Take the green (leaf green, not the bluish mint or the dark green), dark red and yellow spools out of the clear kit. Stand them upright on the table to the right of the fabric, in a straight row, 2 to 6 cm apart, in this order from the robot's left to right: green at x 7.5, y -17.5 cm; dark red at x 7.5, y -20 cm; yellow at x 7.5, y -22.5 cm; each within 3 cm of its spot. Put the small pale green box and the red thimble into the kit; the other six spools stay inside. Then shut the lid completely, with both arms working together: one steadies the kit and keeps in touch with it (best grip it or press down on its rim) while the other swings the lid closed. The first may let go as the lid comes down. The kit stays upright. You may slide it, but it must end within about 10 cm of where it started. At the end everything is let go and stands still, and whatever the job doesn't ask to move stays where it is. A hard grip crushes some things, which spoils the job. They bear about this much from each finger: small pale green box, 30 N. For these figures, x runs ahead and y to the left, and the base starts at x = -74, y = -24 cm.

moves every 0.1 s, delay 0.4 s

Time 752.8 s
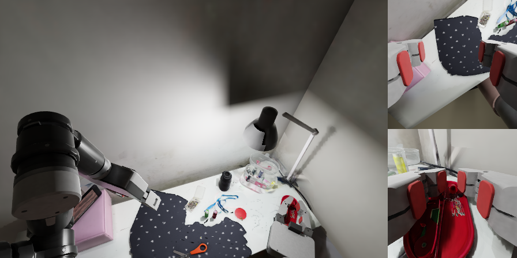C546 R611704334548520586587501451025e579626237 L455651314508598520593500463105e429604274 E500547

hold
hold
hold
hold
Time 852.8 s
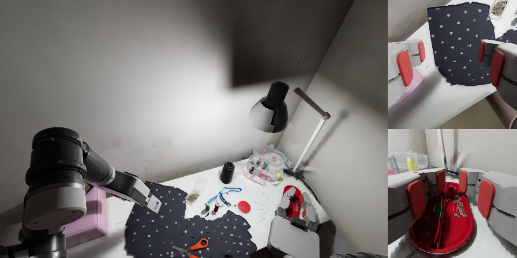C546 R611684334546511588589501454030e584619260 L460658313507598521593501464105e428608272 E500547

hold
hold
hold
hold
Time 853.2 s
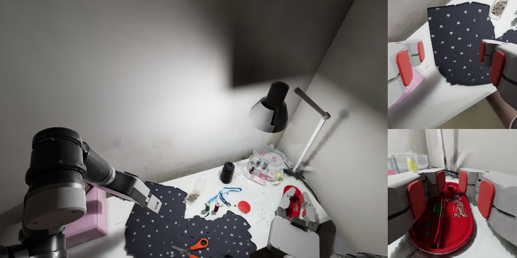C546 R611684334546511588589501454030e584619260 L460658313507598521593501464106e428608272 E500547

hold
hold
hold
hold
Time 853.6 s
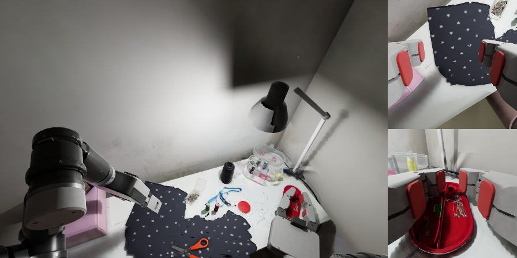C546 R611684334546511588589501454030e584619260 L460658313507598521593501464105e428608272 E500547

hold
hold
hold
hold
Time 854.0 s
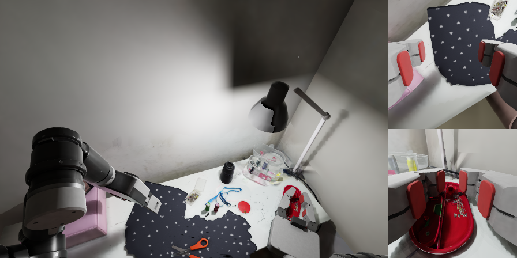C546 R611684334546511588589501454030e584619260 L460658313507598521593501464105e428608272 E500547

hold
hold
hold
hold
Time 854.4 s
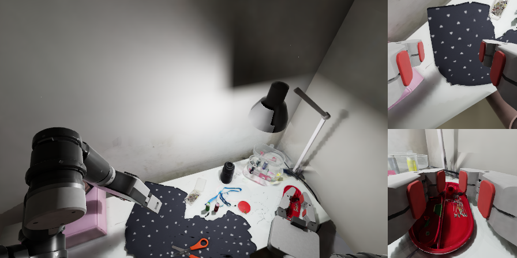C546 R611684334546511588589501454030e584619260 L460658313507598521593501464105e428608272 E500547

hold
hold
hold
hold
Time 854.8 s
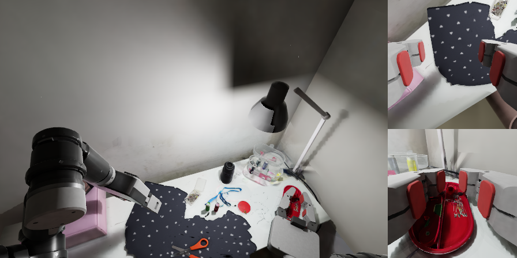C546 R611684334546511588589501454030e584619260 L460658313507598521593501464104e428608272 E500547

hold
hold
hold
hold
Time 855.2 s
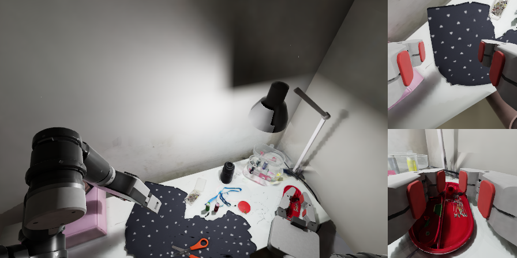C546 R611684334546511588589501454030e584619260 L460658313507598521593501464105e428608272 E500547

hold
hold
hold
hold
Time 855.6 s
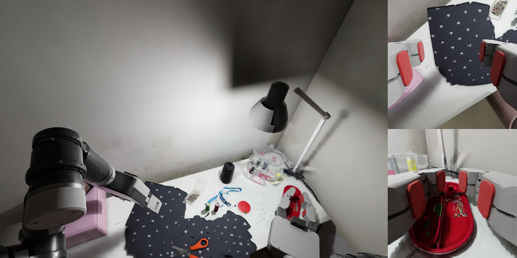C546 R611684334546511588589501454030e584619260 L460658313507598521593501464105e428608272 E500547

hold
hold
hold
hold
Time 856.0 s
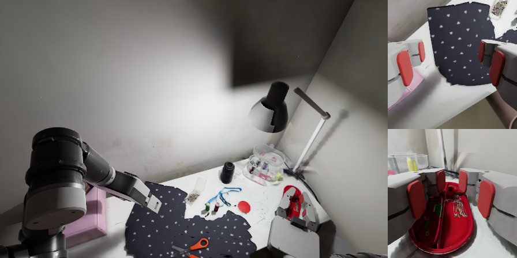C546 R611684334546511588589501454030e584619260 L460658313507598521593501464104e428608272 E500547

hold
hold
hold
hold
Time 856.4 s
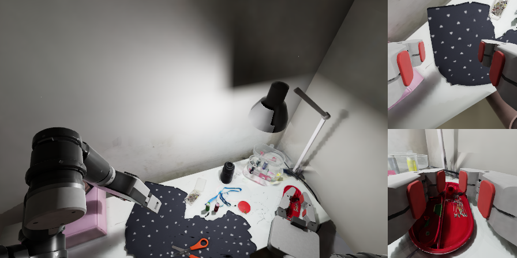C546 R611684334546511588589501454030e584619260 L460658313507598521593501464105e428608272 E500547

hold
hold
hold
hold
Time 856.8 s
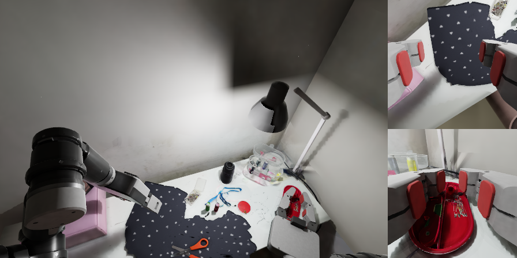C546 R611684334546511588589501454030e584619260 L460658313507598521593501464105e428608272 E500547

hold
R500500501500500500495
R500500501500500500495
R500500501
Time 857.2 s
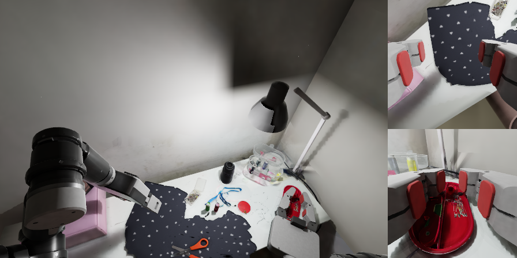C546 R611684334546511588589501454030e584619260 L460658313507598521593501464104e428608272 E500547

R501501502
hold
R500501500
hold
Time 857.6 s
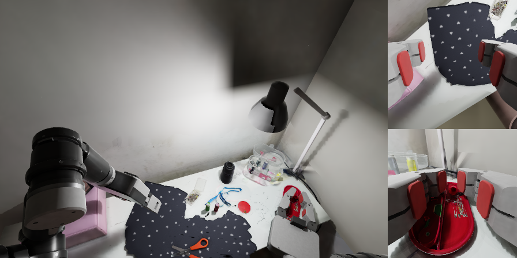C546 R611684335546511588589501454025e584619260 L460658313507598521593501464105e428608272 E500547

R500501501
R500501501
hold
hold
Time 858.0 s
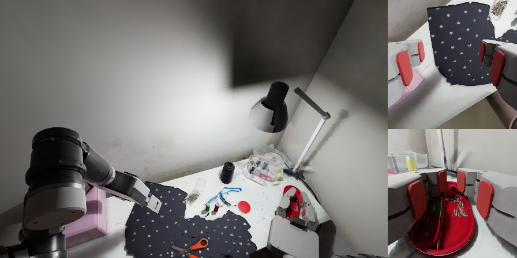C546 R611684335546512588589501454024e584619259 L460658313507598521593501464106e428608272 E500547

hold
hold
hold
hold
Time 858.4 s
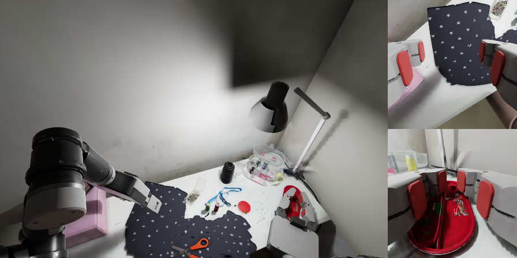C546 R611685335546512588589501454024e584619259 L460658313507598521593501464105e428608272 E500547

hold
hold
hold
hold
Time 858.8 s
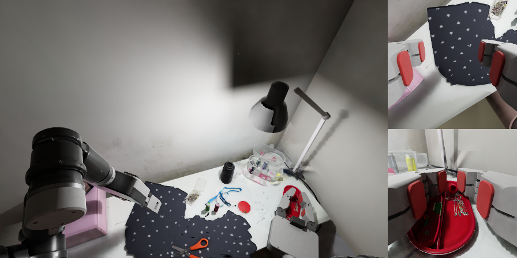C546 R611685335546512588589501454024e584619259 L460658313507598521593501464105e428608272 E500547

hold
hold
hold
hold
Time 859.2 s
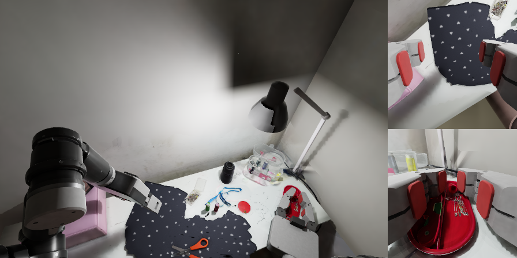C546 R611685335546512588589501454024e584619259 L460658313507598521593501464106e428608272 E500547

hold
hold
hold
hold
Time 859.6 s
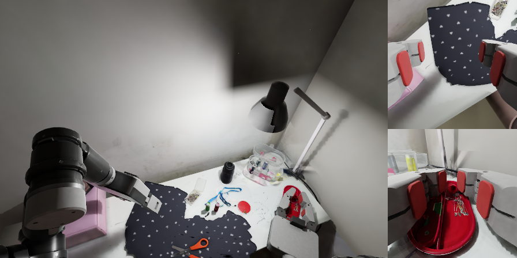C546 R611685335546512588589501454024e584619259 L460658313507598521593501464105e428608272 E500547

hold
hold
hold
hold
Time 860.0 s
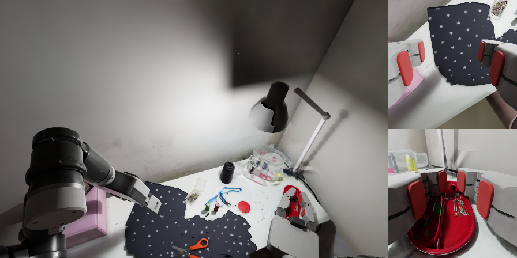C546 R611685335546512588589501454024e584619259 L460658313507598521593501464105e428608272 E500547

hold
hold
hold
hold
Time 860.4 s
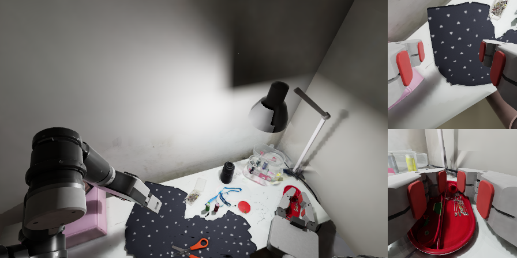C546 R611685335546512588589501454024e584619259 L460658313507598521593501464106e428608272 E500547

hold
hold
hold
hold
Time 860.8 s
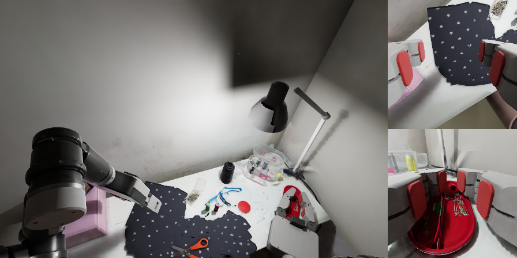C546 R611685335546512588589501454024e584619259 L460658313507598521593501464104e428608272 E500547

hold
hold
hold
hold
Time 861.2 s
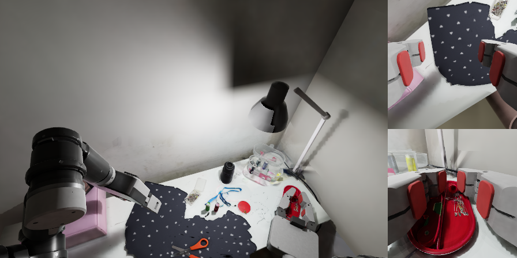C546 R611685335546512588589501454024e584619259 L460658313507598521593501464105e428608272 E500547

hold
hold
hold
hold
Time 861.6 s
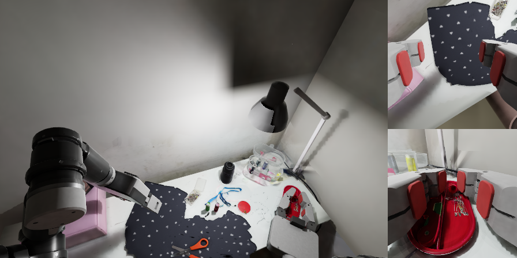C546 R611685335546512588589501454024e584619259 L460658313507598521593501464106e428608272 E500547

hold
hold
hold
hold
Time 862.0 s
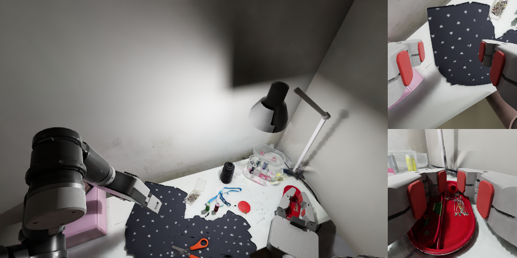C546 R611685335546512588589501454024e584619259 L460658313507598521593501464105e428608272 E500547

hold
hold
hold
hold
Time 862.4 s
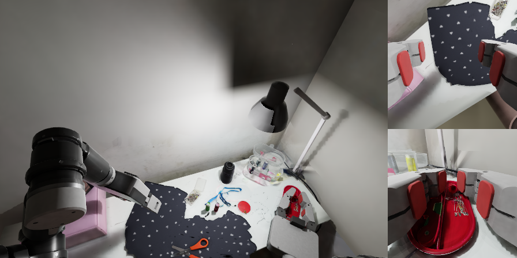C546 R611685335546512588589501454024e584619259 L460658313507598521593501464105e428608272 E500547

hold
hold
hold
hold
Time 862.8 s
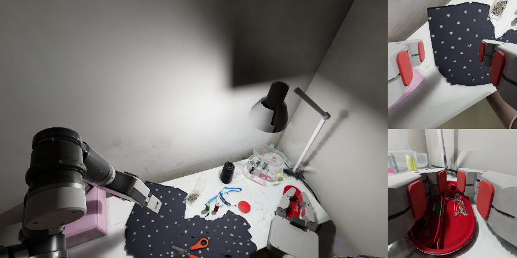C546 R611685335546512588589501454024e584619259 L460658313507598521593501464106e428608272 E500547

hold
hold
hold
hold
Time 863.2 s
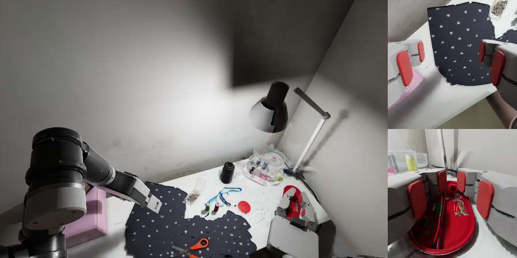C546 R611685335546512588589501454024e584619259 L460658313507598521593501464105e428608272 E500547

hold
hold
hold
hold
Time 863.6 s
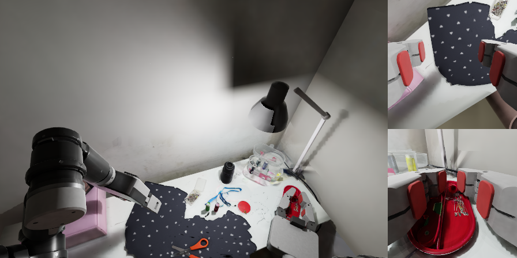C546 R611685335546512588589501454024e584619259 L460658313507598521593501464104e428608272 E500547

hold
hold
hold
hold
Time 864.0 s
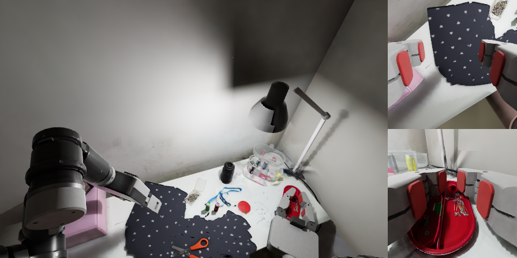C546 R611685335546512588589501454024e584619259 L460658313507598521593501464105e428608272 E500547

hold
hold
hold
hold
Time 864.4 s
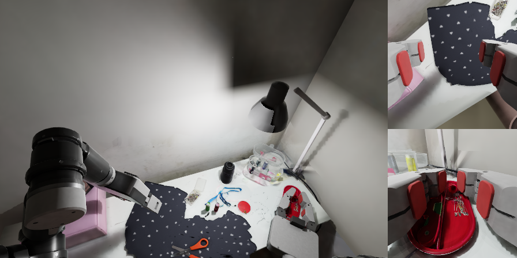C546 R611685335546512588589501454024e584619259 L460658313507598521593501464105e428608272 E500547

hold
hold
hold
R499499500
